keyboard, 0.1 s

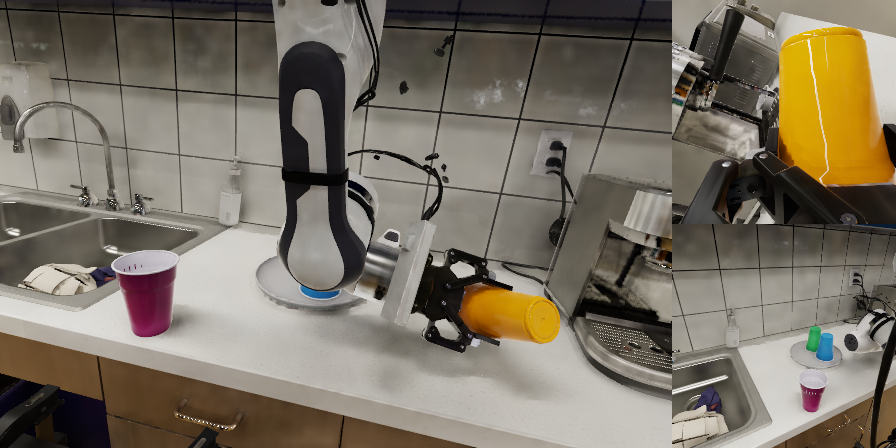R 268 246 423, 97 19 -18, -25 86 -45, 76. Camera 476, 3 29 96, 100 -9 0

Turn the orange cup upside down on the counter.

> k11 q2 j2
